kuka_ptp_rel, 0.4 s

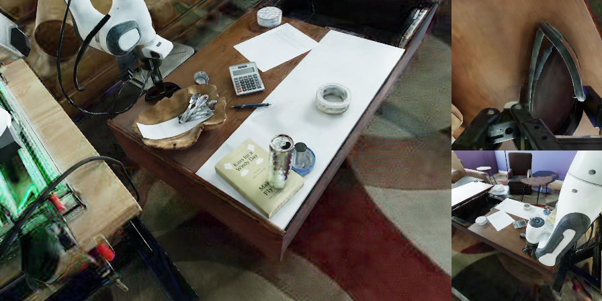R joints 32 79 -1 -97 17 178 34, 460 244 20, 2 1 -100, 34 94 1, 54. Camera 148 -593 716, 34 52 -79, 76 -65 -10

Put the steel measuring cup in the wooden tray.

PTP_REL {A1 -0.16, A2 -1.24, A3 0.13, A4 -1.36, A5 -0.11, A6 0.17, A7 -0.06}
GRIP(66.1)
